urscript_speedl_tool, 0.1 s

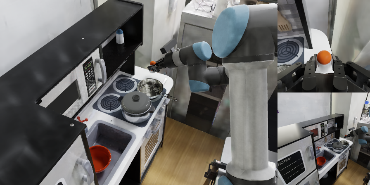R 70 708 917, -64 62 46, 59 0 81, 29. Camera 772, 0 70 72, 100 0 0

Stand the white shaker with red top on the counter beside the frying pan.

speedl(in_tool([-0.029, -0.004, 0.048, -0.01, -0.03, 0.00]), a=5)
rq_move(255)
